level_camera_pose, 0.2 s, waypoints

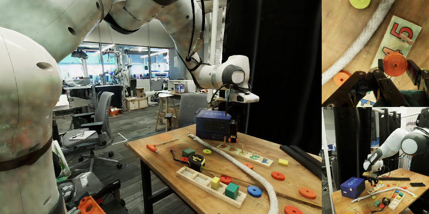R 309 288 650, 0 100 0, 49 1 87, 35. Camera 355, -1 21 98, 100 3 0
R577572412500600500549501587035

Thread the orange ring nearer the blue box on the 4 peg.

R578573413500600500549500587000
